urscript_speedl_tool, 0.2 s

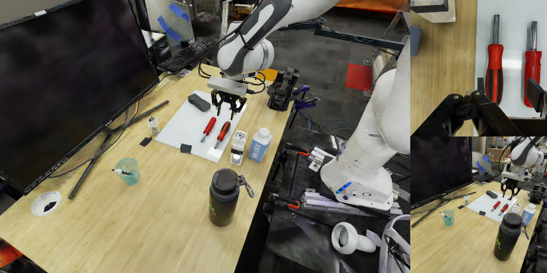R 83 603 657, -10 98 -19, -91 -2 40, 52. Camera 717, 0 74 67, 100 0 0

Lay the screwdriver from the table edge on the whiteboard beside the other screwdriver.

speedl(in_tool([-0.001, -0.001, -0.002, 0.01, 0.00, 0.01]), a=5)
rq_move(102)
